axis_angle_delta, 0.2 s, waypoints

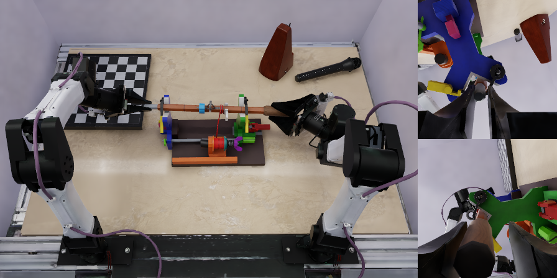R 376 -203 126, 67 74 -10, -18 2 -98, 50. L 381 177 146, 20 -70 -69, 95 -4 31, 14. Camera -165 -13 957, 48 1 -88, 0 -100 -1

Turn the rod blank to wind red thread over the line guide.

right position: 0.1 -0.6 1.5; rotation: -0.05 -0.99 -0.16 12.9; gripper: 5.0
left position: -1.1 0.1 -0.8; rotation: -0.05 0.99 0.15 12.3; gripper: 0.0
